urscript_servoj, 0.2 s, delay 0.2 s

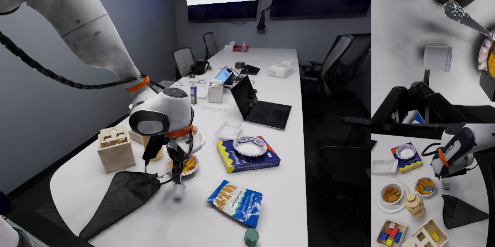R joints 15 31 -27 -136 52 158 13, 448 -146 95, 3 6 -100, 95 31 4, 68. Camera 22 -399 620, 77 38 -52, 41 -91 -6
servoj([0.2562, 0.5340, -0.4708, -2.3814, 0.9021, 2.7638, 0.2246])
rq_move(57)

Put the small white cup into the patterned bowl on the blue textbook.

servoj([0.3280, 0.5351, -0.5265, -2.4098, 0.8623, 2.7960, 0.3424])
